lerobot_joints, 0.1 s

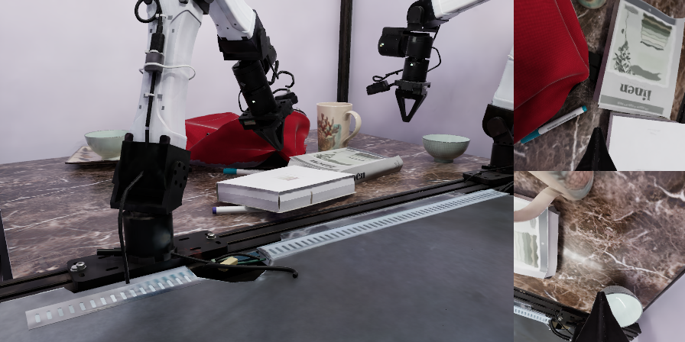R joints 14 79 60 -66 -3 -15, 238 -344 111, 7 7 -99, 45 -89 -3, 0. L joints -50 111 82 -38 14 11, 254 29 78, 4 -44 -90, -91 -39 15, 0. Camera -552 563 269, 83 -49 -25, -51 -86 -1
{"right_j1.pos": 14.2, "right_j2.pos": 78.9, "right_j3.pos": 60.2, "right_j4.pos": -65.9, "right_j5.pos": -2.6, "right_j6.pos": -15.4, "right_grip.pos": 0, "left_j1.pos": -50.4, "left_j2.pos": 110.9, "left_j3.pos": 81.6, "left_j4.pos": -38.2, "left_j5.pos": 13.9, "left_j6.pos": 11.4, "left_grip.pos": 0}

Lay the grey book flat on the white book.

{"right_j1.pos": 17.2, "right_j2.pos": 80.7, "right_j3.pos": 61.8, "right_j4.pos": -69.6, "right_j5.pos": 0.0, "right_j6.pos": -18.1, "right_grip.pos": 0, "left_j1.pos": -50.5, "left_j2.pos": 110.5, "left_j3.pos": 81.6, "left_j4.pos": -38.1, "left_j5.pos": 14.1, "left_j6.pos": 11.4, "left_grip.pos": 0}
